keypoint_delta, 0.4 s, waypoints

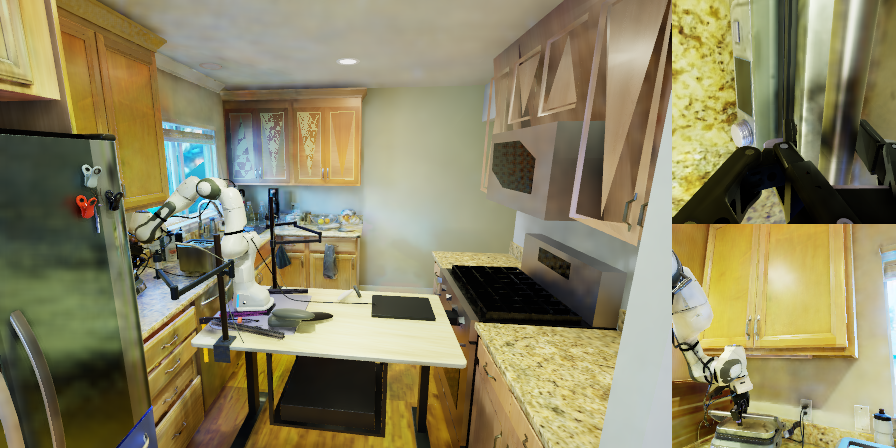R -1134 600 1639, -34 94 -3, -93 -35 -12, 42. Camera 772, 0 20 98, 100 0 0

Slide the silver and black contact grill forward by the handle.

R496504497491498503500499505
